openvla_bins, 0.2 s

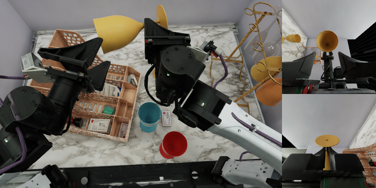R 25 -171 455, 0 -91 41, 2 41 91, 10. L -98 -92 423, 29 -89 35, -3 -37 -93, 87. Camera 797, -1 -40 -92

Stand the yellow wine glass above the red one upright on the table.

128 128 126 128 127 128 0 129 121 132 126 125 126 255
